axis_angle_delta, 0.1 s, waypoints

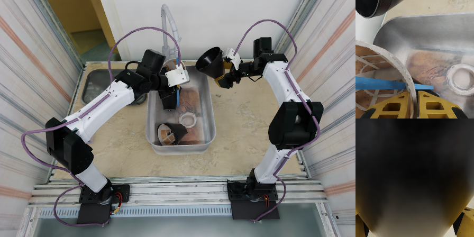R 445 -186 242, 35 76 -55, 92 -40 3, 77. L 376 4 258, 49 -55 -68, -87 -29 -40, 3. Camera -119 0 849, 49 0 -87, -1 -100 -1

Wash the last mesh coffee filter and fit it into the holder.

right position: 0.1 0.0 -0.2; rotation: 0.05 0.86 -0.50 0.5; gripper: 3.6
left position: -1.5 -0.4 0.5; rotation: 0.22 0.38 -0.90 3.1; gripper: 0.0
